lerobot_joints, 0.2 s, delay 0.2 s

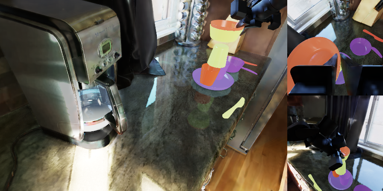R joints -31 90 102 -55 -1 18, 365 -215 252, 63 -37 -68, -67 -71 -23, 4. Camera 188 545 427, 52 -60 -60, -75 -66 2
{"j1.pos": -30.9, "j2.pos": 90.4, "j3.pos": 102.3, "j4.pos": -55.1, "j5.pos": -0.5, "j6.pos": 18.2, "grip.pos": 5}

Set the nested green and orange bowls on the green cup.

{"j1.pos": -32.3, "j2.pos": 92.0, "j3.pos": 104.2, "j4.pos": -55.5, "j5.pos": -0.1, "j6.pos": 18.6, "grip.pos": 0}
